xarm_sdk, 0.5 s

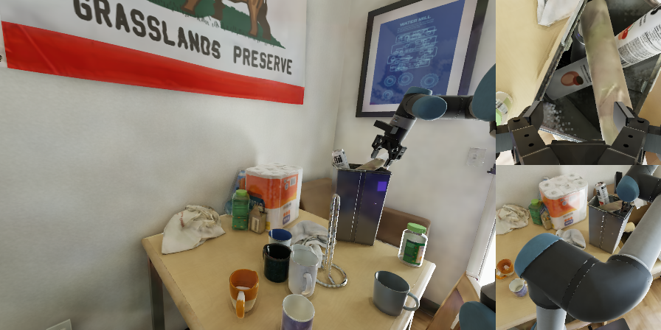R 532 -421 401, 32 -3 -95, 85 -43 30, 70. Camera 196 585 540, 76 -61 -20, -62 -78 4
arm.set_servo_cartesian([531.9, -421.3, 400.7, 162.6, -6.5, 65.6])
arm.set_gripper_position(698)

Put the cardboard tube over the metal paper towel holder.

arm.set_servo_cartesian([582.2, -431.2, 387.5, 160.1, -4.1, 76.8])
